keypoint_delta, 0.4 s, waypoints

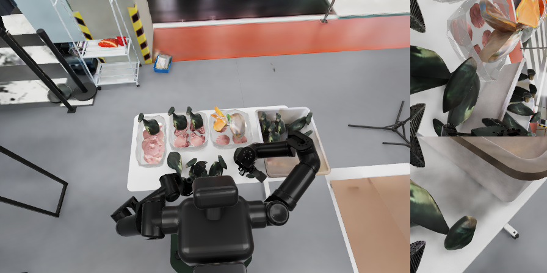R 278 1290 511, 32 89 32, -62 46 -64, 95. L 47 1218 477, 59 49 63, 75 -7 -65, 94. Camera 1374, -1 87 49, 100 1 0

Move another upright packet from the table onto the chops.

R501500500499500500499499500 L496511494505500495498502501
